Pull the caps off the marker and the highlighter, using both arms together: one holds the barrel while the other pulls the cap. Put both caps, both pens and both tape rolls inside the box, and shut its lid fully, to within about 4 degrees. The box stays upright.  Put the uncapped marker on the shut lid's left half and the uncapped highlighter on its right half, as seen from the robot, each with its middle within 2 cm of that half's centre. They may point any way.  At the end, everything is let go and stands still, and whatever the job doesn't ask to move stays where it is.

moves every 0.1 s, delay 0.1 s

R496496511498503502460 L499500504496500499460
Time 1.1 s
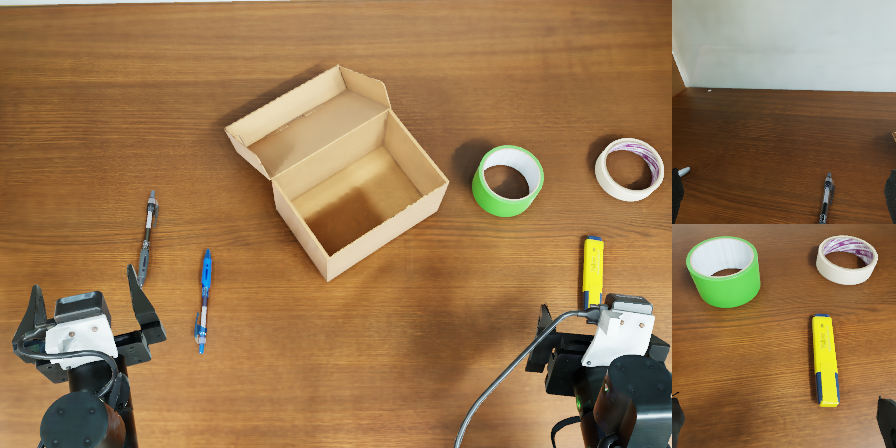C569 R576698300510553584599500488094 L436677305472510596596508527094

R492491522496506505460 L498499508492501498460
R490491532493512508467 L499502513487502497460
R493485539494518510484 L500494517487503496477
R498481533498518508492 L502490515492504496489
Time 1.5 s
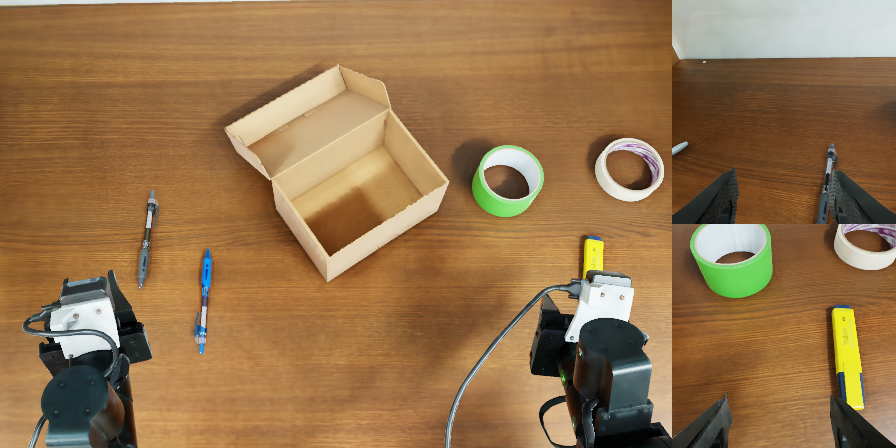C569 R572701307509563577599502487045 L435683307472526592596511526038

R498482535498519509500 L502492517491504496500
R495481541498519510500 L502494519489504496500
R494479538500516508500 L502493517491504497500
R492484538499517509500 L501497517490504496500
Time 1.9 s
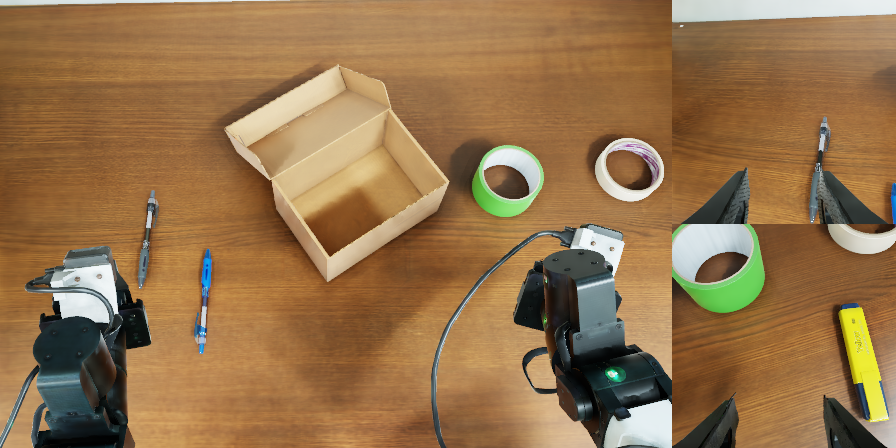C569 R570701316515574566596506471042 L436687311477544587597511520032

R490483542498518510500 L501498519488504496500
R492485537498515508500 L501495518491504497500
R491486538498516509500 L501496519490504497500
R490487541496518509500 L500499520487504497500
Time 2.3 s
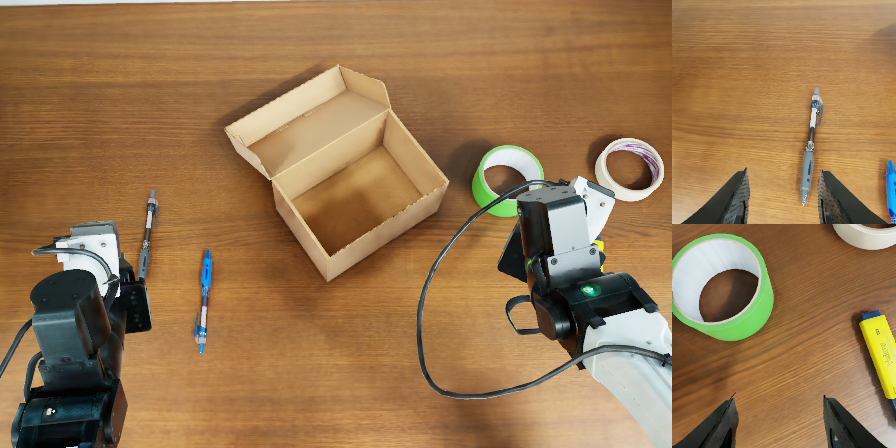C569 R568701325518580557590509458042 L436692315481559579598510516032

R491487537498515508500 L499493520492504498500
R491487539498516509500 L499497521490504498500
R491489541495517510500 L499500522488505498500
R492490538498514509500 L499495522492504498500
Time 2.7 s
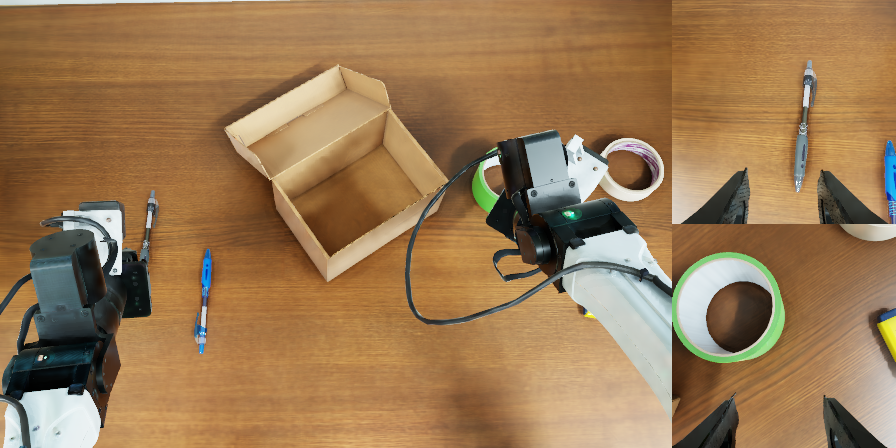C569 R565700335521588544582509444042 L437697318487575565599509510032

R492491539498516510500 L499498521490504498500
R494491539495518510500 L499500521488504497500
R495491539498516509500 L499499521491503498500
R495493535499514508500 L499499520492503498500
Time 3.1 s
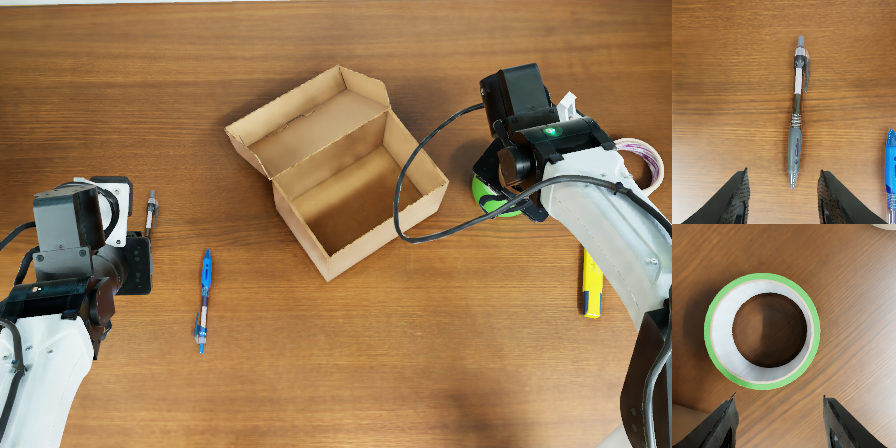C569 R561700346519593532573508432042 L437701322492586550600507505032

R496493529498513507500 L499498519493503498500
R496494531498512507500 L499499520493503498500
R496495527499511506500 L499498518494503498500
R499495521500509505500 L499495516498503498500
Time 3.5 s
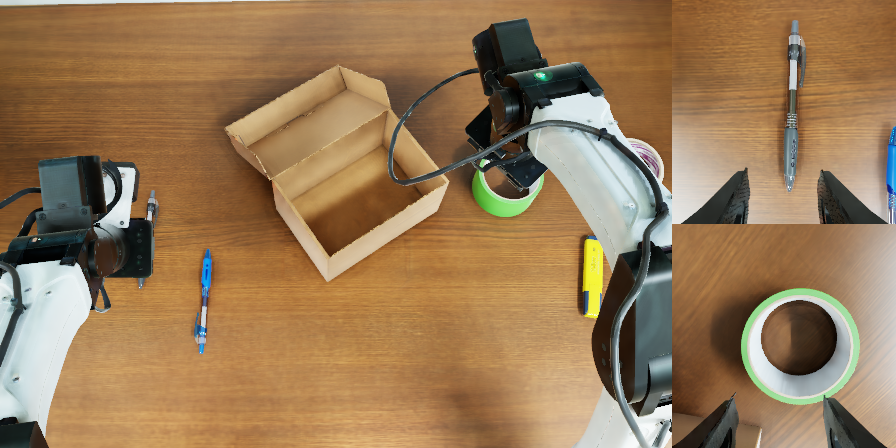C569 R559699353516596524565508425042 L437704325495592538600505502032

R499496517500508504500 L499496515498503498500
R499497515500507503500 L499497513497502498500
R499498515499507503500 L499499514496502498500
R499499515499507503500 L499499514496502499500
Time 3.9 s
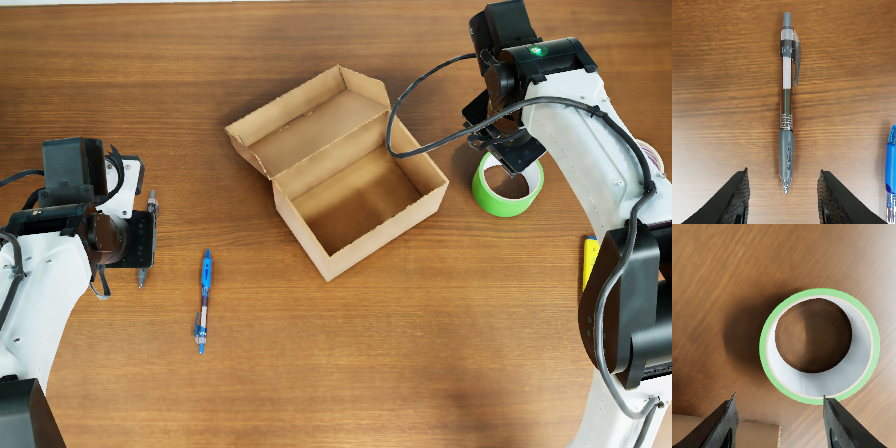C569 R557700356514597520561507421042 L438706326497595531600503499032

R499499515499506503500 L499499515496502499500
R499499515499506502500 L499499515496502499500
R501498513500505502500 L500497513
R503498511502505501500 L500495512
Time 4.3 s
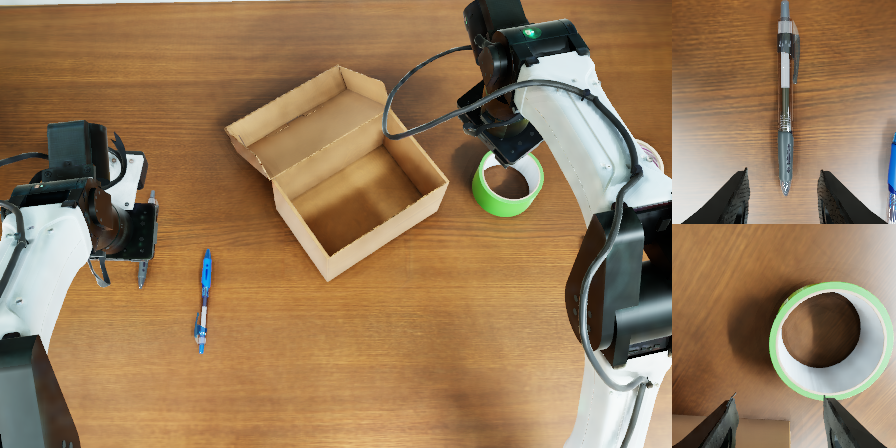C569 R556700359513598515558505419042 L438709328498597522600502498032

R504497508502504500500 L500493510502502499500
R505496508502503500500 L500492510503502499500
R504496508502503500500 L500493510503502499500
R504497508502503500500 L500493510
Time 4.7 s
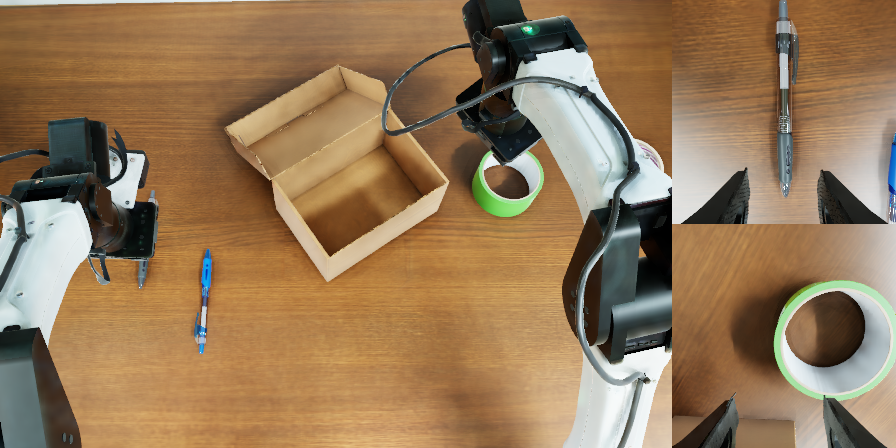C569 R555700359512598515557506418042 L438709328499598522600502497032

R504498506 L499494509
R503499503 L499497505
R502500502 L499499502
hold
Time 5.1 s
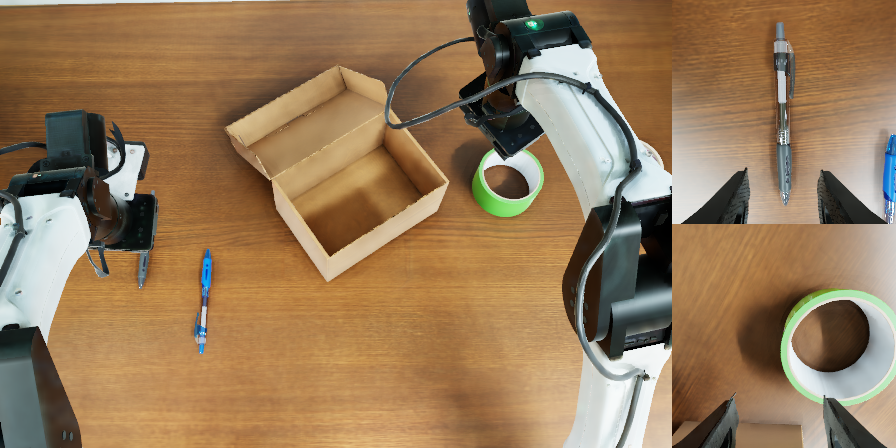C569 R556700361512598516555507417042 L438707330500597524600501496032

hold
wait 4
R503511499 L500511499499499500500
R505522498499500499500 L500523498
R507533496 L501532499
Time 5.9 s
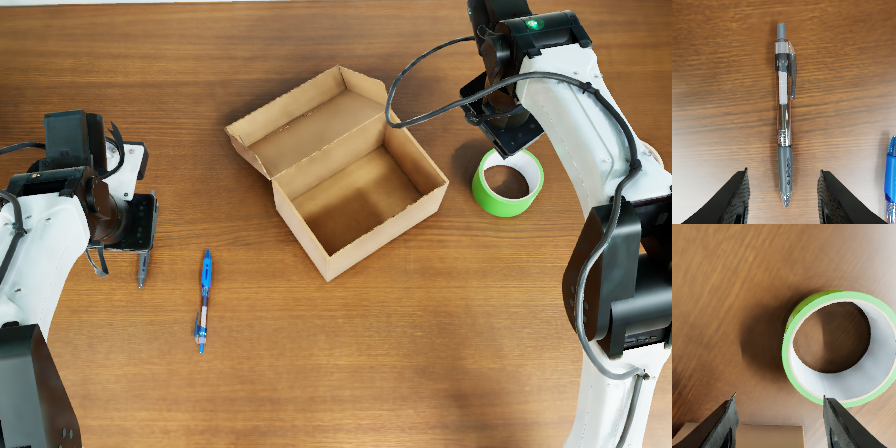C569 R556700361512598517554508416042 L438708331500597525600501496032

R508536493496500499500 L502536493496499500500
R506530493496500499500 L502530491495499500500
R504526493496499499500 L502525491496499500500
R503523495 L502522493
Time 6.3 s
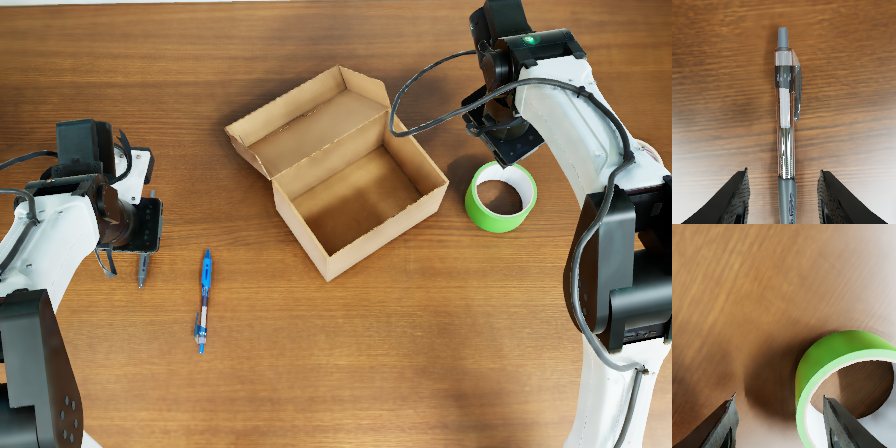C569 R559708362513598516553507415042 L438716333500597525600501496032

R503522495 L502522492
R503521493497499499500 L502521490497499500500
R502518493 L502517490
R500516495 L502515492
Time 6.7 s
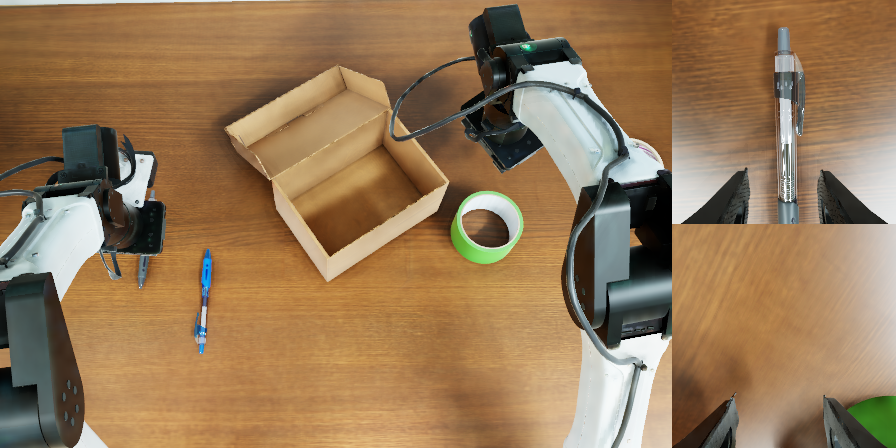C569 R559713362513598516552507415042 L438720334500597525600501496032

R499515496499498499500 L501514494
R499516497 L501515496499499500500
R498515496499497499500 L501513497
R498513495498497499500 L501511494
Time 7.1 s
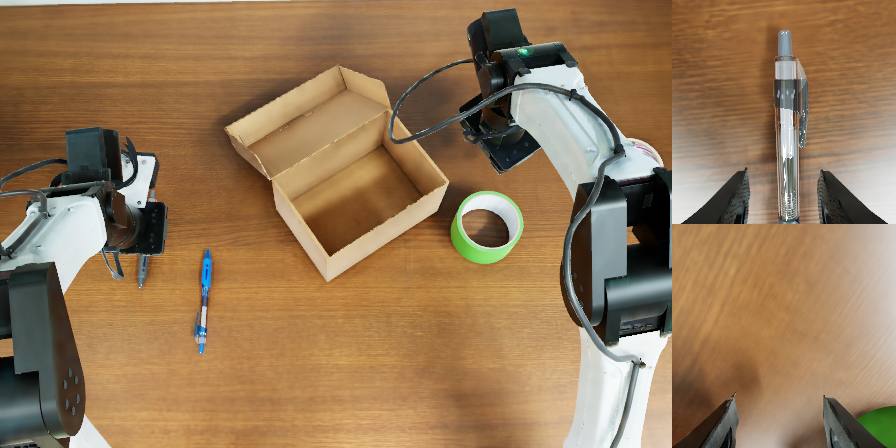C569 R559715363513598517552508415042 L437723335500597526600501496032

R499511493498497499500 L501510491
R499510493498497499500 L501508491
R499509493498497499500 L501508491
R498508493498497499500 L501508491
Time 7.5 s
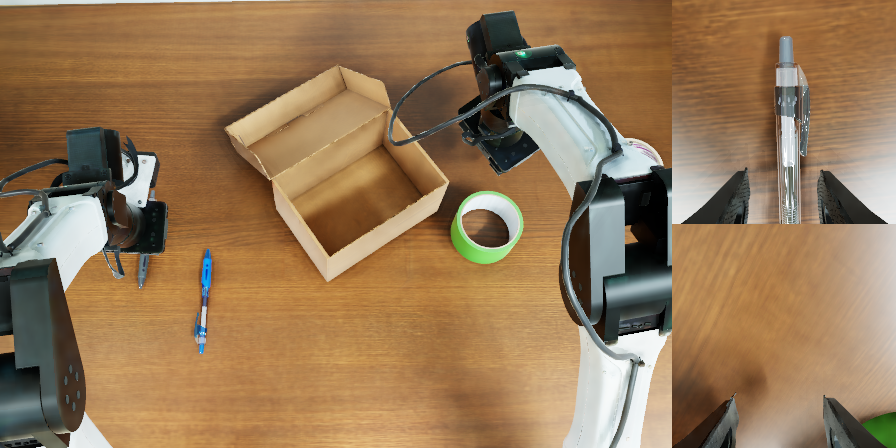C569 R559716363513598517553508415042 L437723335500597526600501496032

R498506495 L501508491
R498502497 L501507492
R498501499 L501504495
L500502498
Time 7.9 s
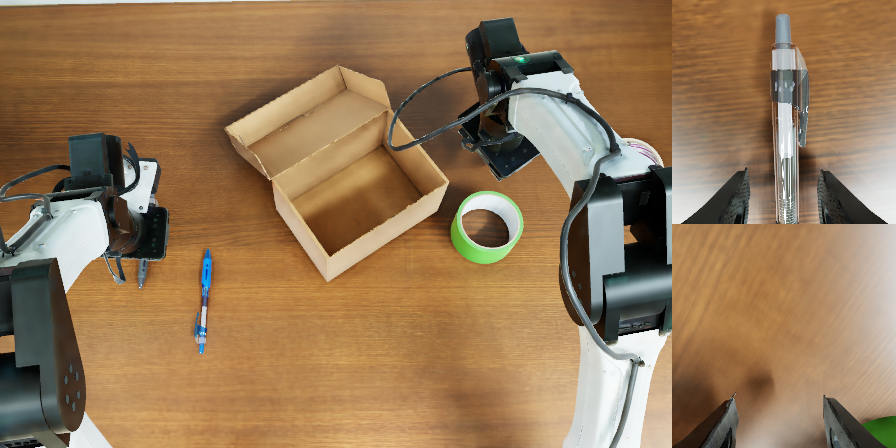C569 R559718362513598515554506416042 L438725333500597524600501496032

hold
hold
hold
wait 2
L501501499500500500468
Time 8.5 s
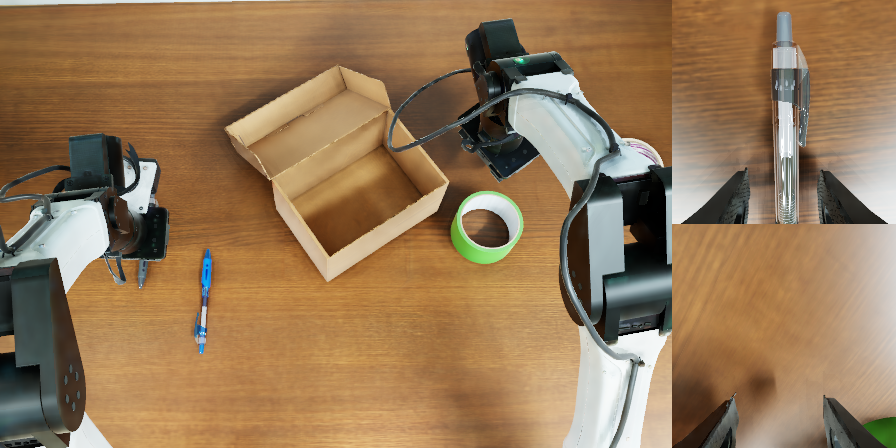C569 R559718362513598515554506416042 L438725333500597524600501497032

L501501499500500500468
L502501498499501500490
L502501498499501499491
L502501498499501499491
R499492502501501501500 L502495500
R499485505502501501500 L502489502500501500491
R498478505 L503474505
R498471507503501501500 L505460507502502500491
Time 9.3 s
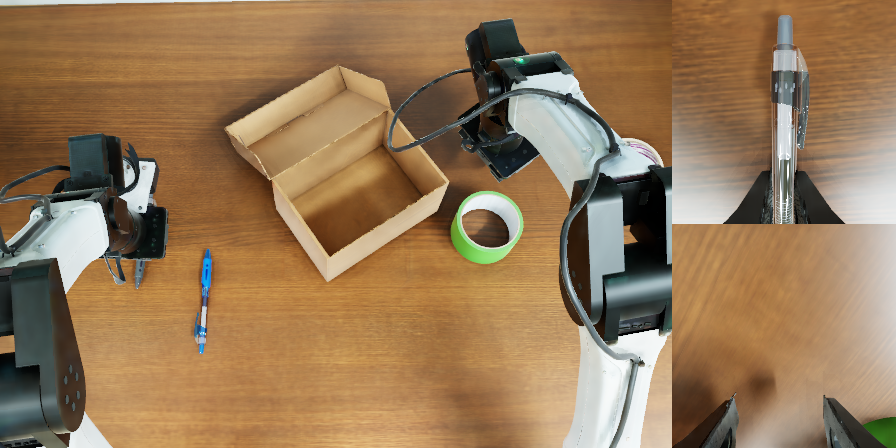C569 R559718362513598515554505416042 L437725333499597524600501498011

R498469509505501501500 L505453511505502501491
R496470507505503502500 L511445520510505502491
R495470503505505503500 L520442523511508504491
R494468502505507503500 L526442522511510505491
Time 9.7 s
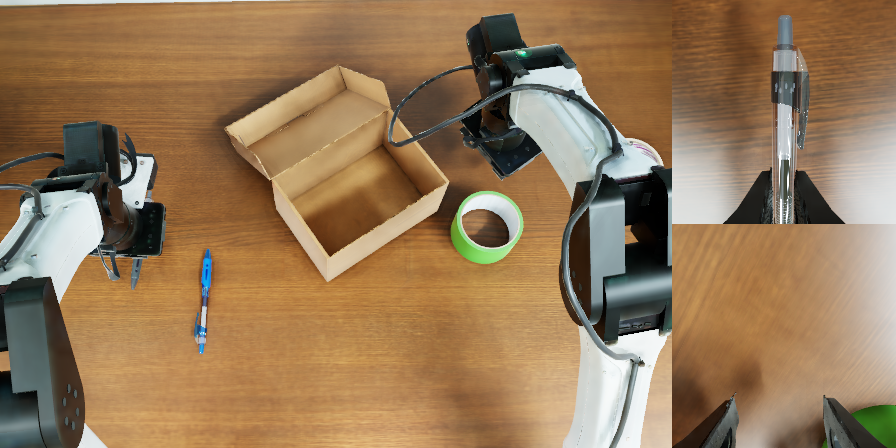C569 R560716361514598513554503416042 L439717332500598520600501496011

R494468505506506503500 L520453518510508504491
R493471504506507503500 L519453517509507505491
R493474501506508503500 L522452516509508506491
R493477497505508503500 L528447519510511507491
